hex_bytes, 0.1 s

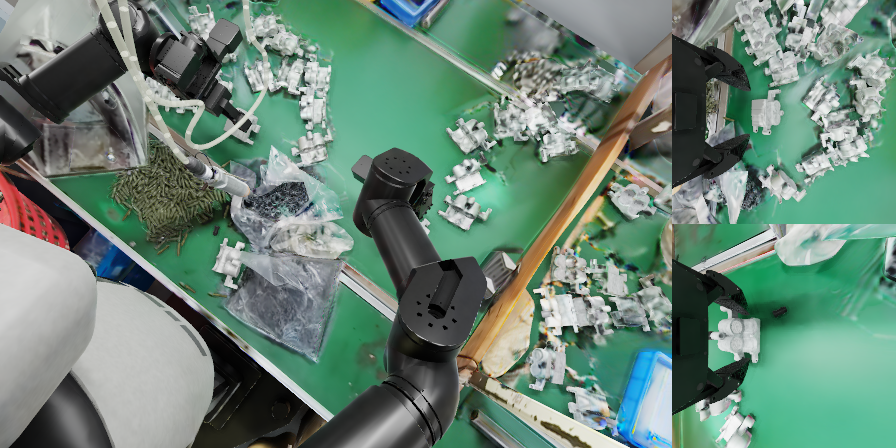R 175 910 165, 19 97 -15, 65 0 76, 82. L -251 844 416, 7 100 6, 85 -3 -52, 81. Camera 915, 0 98 20, 100 0 0

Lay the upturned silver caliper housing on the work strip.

7F67FB7928008008001D781782588380F7DA7F91D6
